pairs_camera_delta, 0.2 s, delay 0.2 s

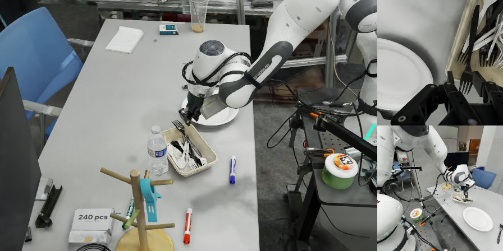R 12 -19 1457, -16 60 78, -74 45 -50, 35. Camera 1071, 0 -74 -68

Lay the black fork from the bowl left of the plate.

position x=-11 y=+10 z=-8 rotation rx=+1.9 ry=+1.8 rz=+3.5 grip=-5
